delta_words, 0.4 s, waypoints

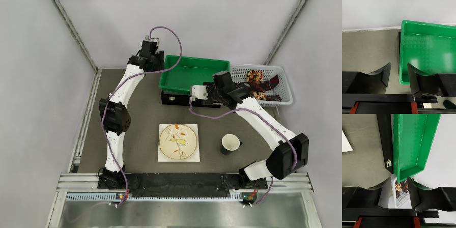R 179 734 520, -27 73 63, 8 -63 77, 47. L -96 739 702, 18 65 74, 98 -14 -12, 48. Camera 958, -3 87 49, 100 4 0

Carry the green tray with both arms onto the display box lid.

R right 14 up 10 near 24 tipnear 2 cw 2 tipright 1 open 1 L left 8 up 8 near 8 ccw 1 tipright 1 open 1
